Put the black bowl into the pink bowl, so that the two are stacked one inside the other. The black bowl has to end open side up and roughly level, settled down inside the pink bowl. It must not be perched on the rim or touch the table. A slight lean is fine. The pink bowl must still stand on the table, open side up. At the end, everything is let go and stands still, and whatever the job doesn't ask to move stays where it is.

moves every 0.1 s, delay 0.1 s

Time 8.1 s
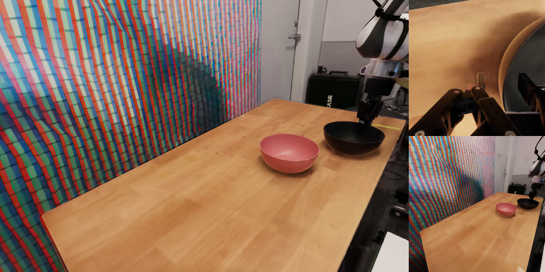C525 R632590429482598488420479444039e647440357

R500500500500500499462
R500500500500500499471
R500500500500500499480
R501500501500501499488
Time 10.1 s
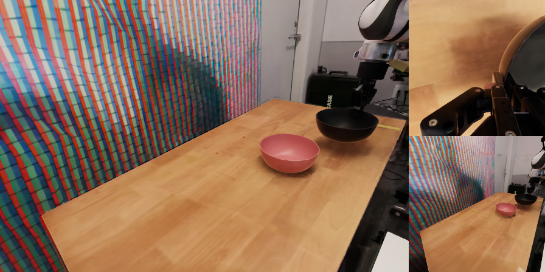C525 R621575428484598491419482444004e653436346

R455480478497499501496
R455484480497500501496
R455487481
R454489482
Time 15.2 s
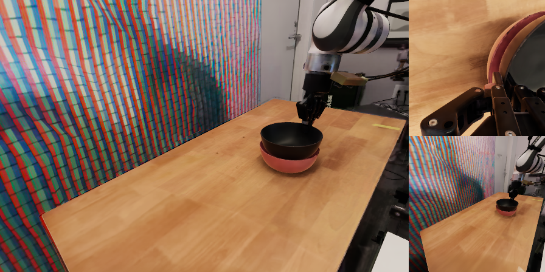C525 R573579411484598487419480445004e638439348

R500513503
R500511503
R499509503
R499507503
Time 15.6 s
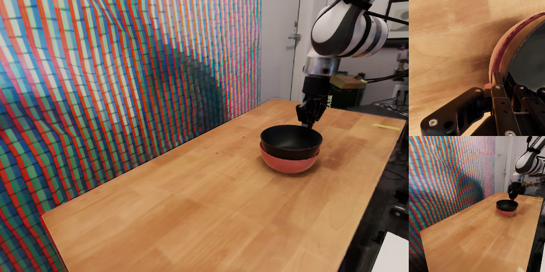C525 R573581411485598487419480445004e637440349

R499506504
R499506504
R499506504
R500505502
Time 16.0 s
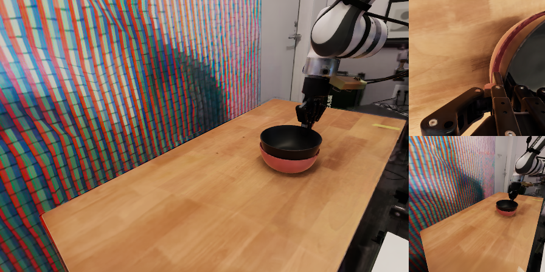C525 R573581411485598488419481445004e636440349

R500504501
R500502500
hold
hold
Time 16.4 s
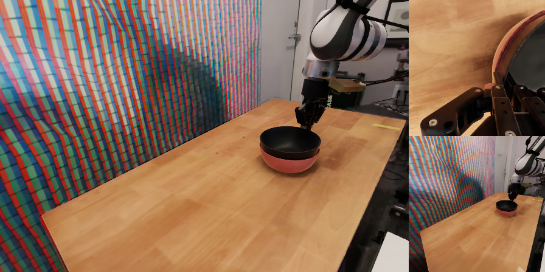C525 R573583412485598489419481444004e635440350

hold
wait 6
R501499500500500501520
R501499500500500501520
R501499500500500500519
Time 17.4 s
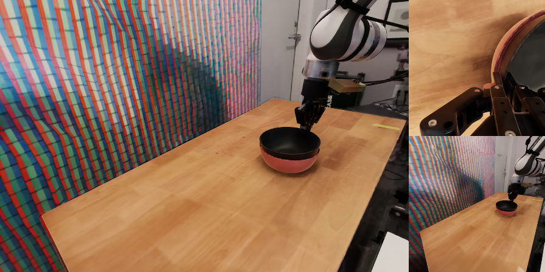C525 R573583412485598489419481444009e635440349

R502499499500500500510
R502499499
R502499499
hold
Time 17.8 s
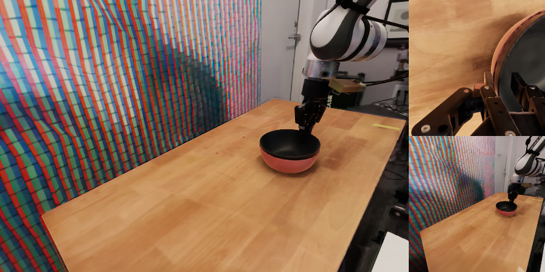C525 R573583412484598489419481444024e635440349

hold
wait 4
R501493501
R502485502
R504472503500500500510
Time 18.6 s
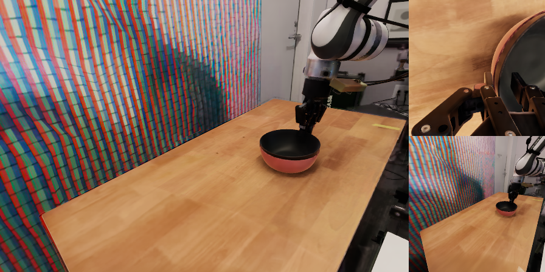C525 R573582412484598489419481444024e636440349

R506462502499499499510
R508452501499500498520
R508446501499501498512
R506449501499501498515
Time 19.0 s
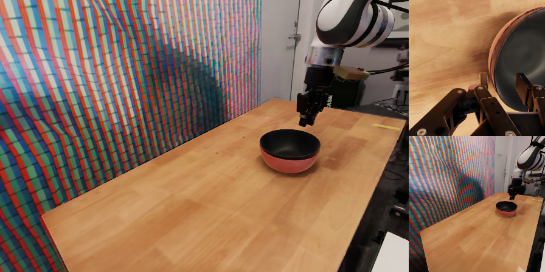C525 R574573413483598490420480443039e642437345

R506454501499501498507
R505470501499502497500
R504484502499502497500
R503494503499502496500
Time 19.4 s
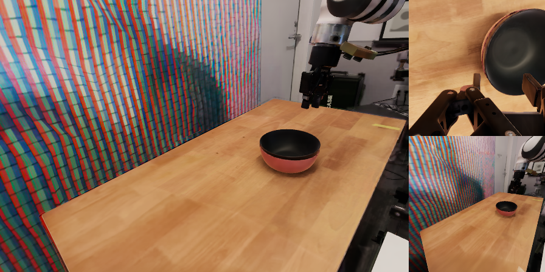C525 R575560413481598490421479443050e649435339

R503500503499502496500
R503501503499502496500
R503501503499501496500
R502500504499501497500
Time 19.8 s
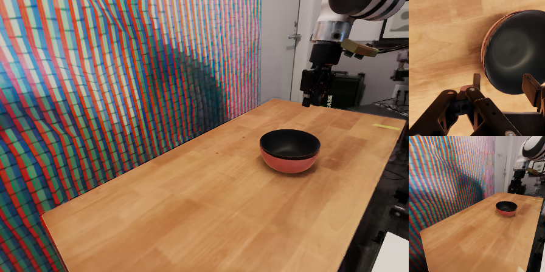C525 R575559412482598490420480443050e650434338

R500500504
R498500504
R498501503
R498502501
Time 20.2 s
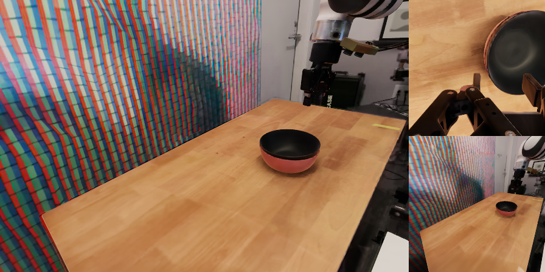C525 R576559413484598489419481444050e650434338

R498502500
hold
hold
hold
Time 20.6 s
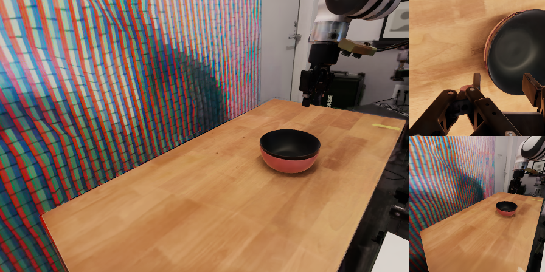C525 R576559413485598489419481444050e649435339

hold
hold
hold
hold
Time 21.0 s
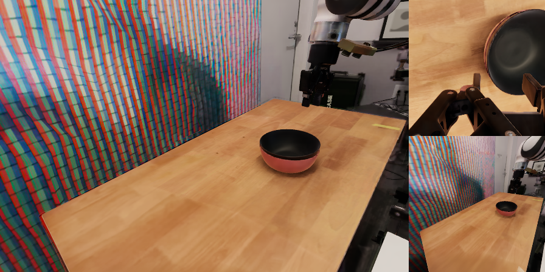C525 R576559413485598489419481444050e649435339

hold
hold
hold
hold
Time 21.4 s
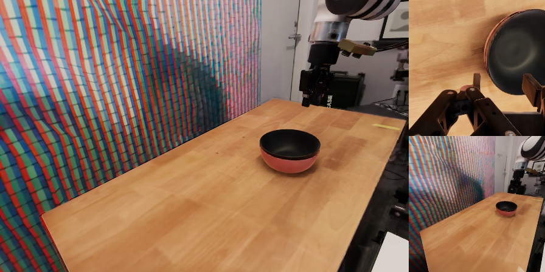C525 R576559413485598489419481444050e649435339

hold
hold
hold
hold
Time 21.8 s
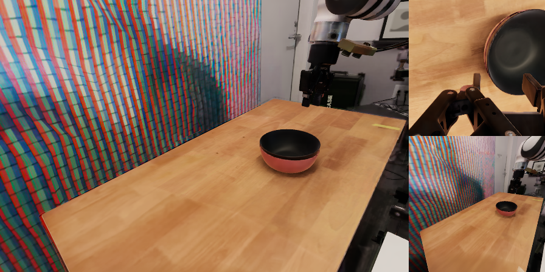C525 R576559413485598489419481444050e649435339

done
